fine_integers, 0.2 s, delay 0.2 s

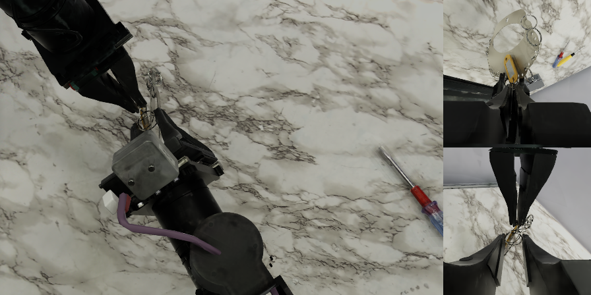R 349 162 184, 61 79 7, 72 -58 38, 23. L 367 190 204, 13 -31 -94, 80 -53 28, 2. Camera 134 -4 755, 36 14 -92, 37 -93 0
34938,16235,18381,-15259,-11716,-19866,2307,36689,18961,20361,24824,12916,-441,187

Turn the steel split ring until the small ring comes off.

35030,16246,18096,-15212,-12168,-20097,1260,36759,18969,20436,24817,12904,-389,0
